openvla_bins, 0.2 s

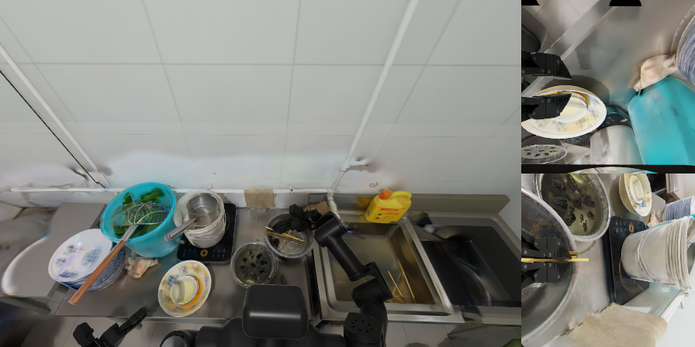R 79 291 1131, -73 37 57, 16 -72 68, 3. L -480 575 885, 25 -1 97, 56 -81 -16, 25. Camera 1163, 0 -68 -73

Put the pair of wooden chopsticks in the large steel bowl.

129 135 136 128 128 128 0 128 128 128 128 128 128 60
